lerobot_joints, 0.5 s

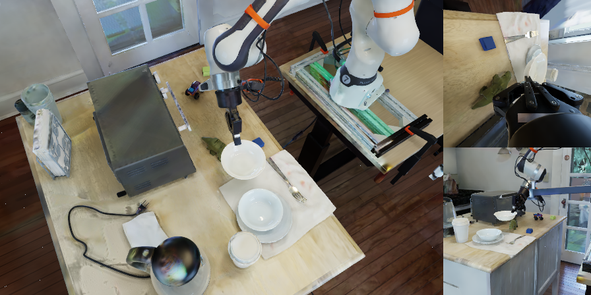R joints -12 14 -2 -130 61 127 -41, 538 13 125, 19 66 -72, 22 69 69, 3. Camera 898 475 1015, -29 -45 -85, -84 54 1
{"j1.pos": -11.6, "j2.pos": 14.5, "j3.pos": -2.0, "j4.pos": -129.9, "j5.pos": 60.5, "j6.pos": 127.4, "j7.pos": -41.2, "grip.pos": 4}

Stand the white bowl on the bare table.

{"j1.pos": -16.0, "j2.pos": 11.4, "j3.pos": -7.0, "j4.pos": -133.4, "j5.pos": 58.8, "j6.pos": 123.3, "j7.pos": -45.7, "grip.pos": 0}
